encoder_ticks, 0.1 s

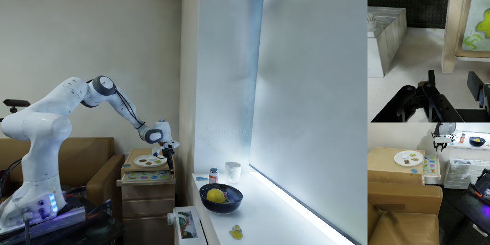R joints 27 52 -34 -102 37 151 16, 665 -87 28, 12 -13 -99, 71 71 -1, 49. Camera -204 -851 506, 79 60 -13, 61 -79 0
2353,2640,1662,882,2472,3769,2235,49

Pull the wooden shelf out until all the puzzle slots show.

2354,2640,1662,882,2472,3771,2235,49
